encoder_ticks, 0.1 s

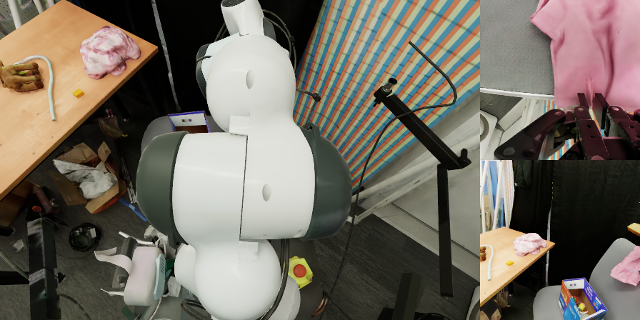R joints -22 2 18 -123 -23 125 93, 545 -106 155, 2 -32 -95, 100 8 0, 13. Camera -6 -4 832, 43 -1 -90, 0 -100 1
1795,2065,2252,645,1784,3473,3110,13

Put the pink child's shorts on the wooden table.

1794,2042,2251,653,1808,3450,3081,0
